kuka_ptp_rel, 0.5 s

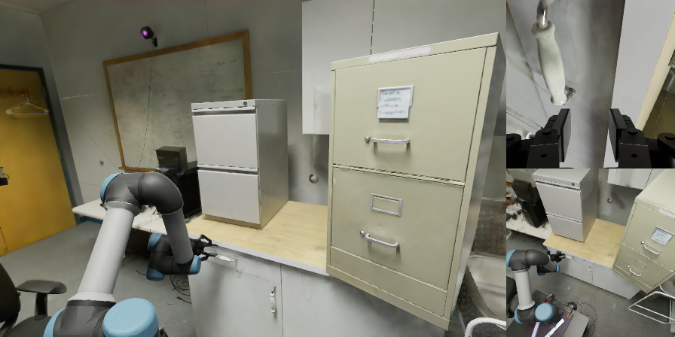R joints -151 -42 118 -206 -149 -65, 537 210 -23, 71 -58 -40, 50 2 87, 29. Camera -253 -547 645, 82 52 -24, 53 -85 -5

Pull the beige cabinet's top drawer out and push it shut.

PTP_REL {A1 -7.61, A2 -10.42, A3 7.45, A4 -5.62, A5 4.46, A6 -8.58}
GRIP(28.6)
